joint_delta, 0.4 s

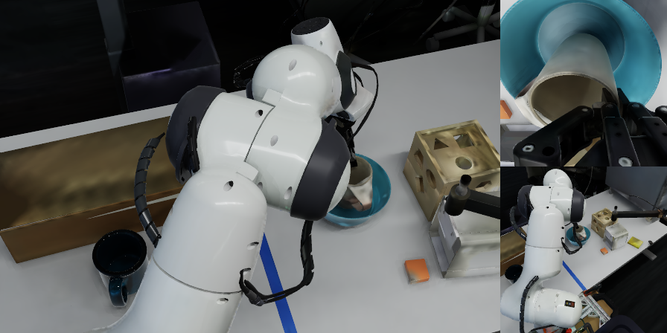R joints -48 40 9 -93 -35 129 91, 482 -491 98, -22 -27 -94, 93 -35 -11, 7. Camera -249 -48 1129, 59 -18 -79, -29 -96 0

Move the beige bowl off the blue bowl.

R509506496504493500510494
